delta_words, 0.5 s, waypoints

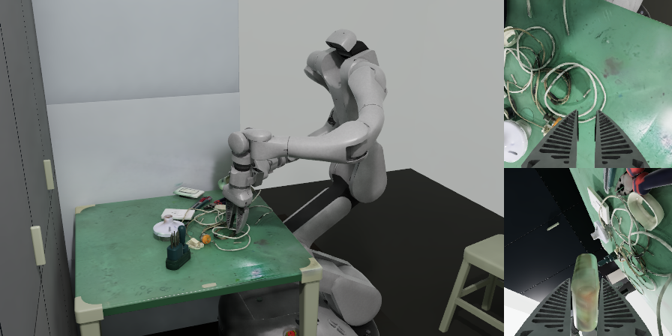R -63 723 1864, -60 0 -80, 40 87 -30, 49. L -59 795 1595, -12 98 18, 71 21 -67, 30. Camera 877, 0 34 94, 100 0 0

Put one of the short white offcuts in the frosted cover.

R right 31 down 19 away 42 tipnear 9 cw 4 tipright 13 close 10 L right 5 down 3 away 25 tipnear 11 cw 31 tipright 1 close 12
